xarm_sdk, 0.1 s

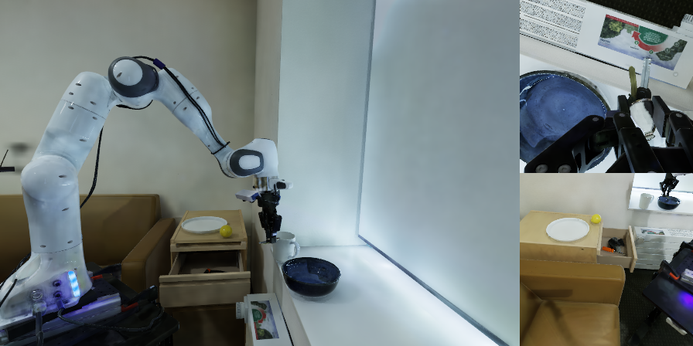R 503 -364 368, -4 -13 -99, 48 87 -14, 28. Camera -205 -846 709, 79 60 -13, 60 -80 1
arm.set_servo_cartesian([503.1, -363.6, 368.2, -172.0, 1.5, 151.5])
arm.set_gripper_position(270)

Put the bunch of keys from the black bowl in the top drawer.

arm.set_servo_cartesian([506.4, -333.6, 378.2, -172.3, 2.6, 150.0])
arm.set_gripper_position(0)
